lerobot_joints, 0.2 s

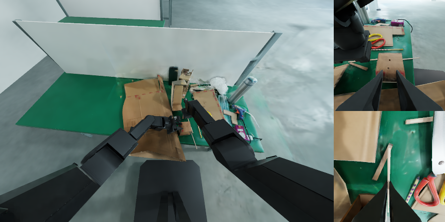R joints -25 1 22 -47 -12 -3 69, 560 -127 24, 2 0 -100, 22 -98 0, 3. L joints 19 -9 -41 59 -6 -49 2, 462 -62 83, 9 -86 -51, -100 -10 -1, 30. Torso joints 0. Base. Camera 219 26 701, 50 0 -86, 0 -100 0
{"right_j1.pos": -25.4, "right_j2.pos": 1.1, "right_j3.pos": 22.0, "right_j4.pos": -46.9, "right_j5.pos": -11.7, "right_j6.pos": -3.3, "right_j7.pos": 69.2, "right_grip.pos": 3, "left_j1.pos": 19.2, "left_j2.pos": -8.8, "left_j3.pos": -40.5, "left_j4.pos": 59.4, "left_j5.pos": -5.7, "left_j6.pos": -49.3, "left_j7.pos": 1.6, "left_grip.pos": 30, "t1.pos": 0.0, "forward.pos": 0.0, "left.pos": 0.0, "turn_left.pos": 0.0}

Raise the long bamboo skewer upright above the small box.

{"right_j1.pos": -24.7, "right_j2.pos": 1.6, "right_j3.pos": 22.0, "right_j4.pos": -49.4, "right_j5.pos": -11.7, "right_j6.pos": -3.3, "right_j7.pos": 70.3, "right_grip.pos": 0, "left_j1.pos": 19.2, "left_j2.pos": -8.8, "left_j3.pos": -40.5, "left_j4.pos": 59.4, "left_j5.pos": -5.7, "left_j6.pos": -49.3, "left_j7.pos": 1.6, "left_grip.pos": 29, "t1.pos": 0.0, "forward.pos": 0.0, "left.pos": 0.0, "turn_left.pos": 0.0}
